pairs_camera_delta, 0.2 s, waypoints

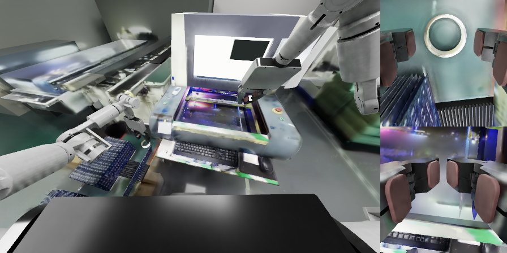R 313 -149 634, 3 25 97, 99 9 -6, 23. L -442 124 1013, -2 67 74, 92 31 -25, 97. Base. Camera 919, 1 -67 -74

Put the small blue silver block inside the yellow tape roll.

R: position x=+0 y=+0 z=+0 rotation rx=+0.0 ry=+0.0 rz=-0.1 grip=+1 | L: position x=+0 y=+0 z=-14 rotation rx=-1.2 ry=+0.8 rz=+0.6 grip=-19 | base forward=+0 left=+0 turn_left=+0.0
